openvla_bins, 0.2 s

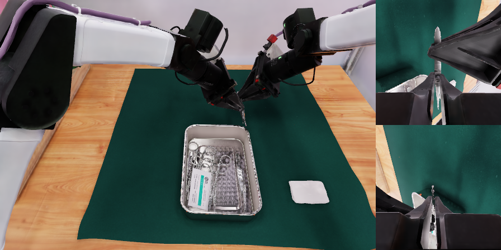R 137 -76 645, -66 26 71, 71 52 47, 5. L 125 -52 612, 67 27 69, 71 -50 -49, 9. Camera 494, -1 -71 -70

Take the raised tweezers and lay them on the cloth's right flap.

127 127 128 130 129 128 0 127 128 130 128 127 127 78
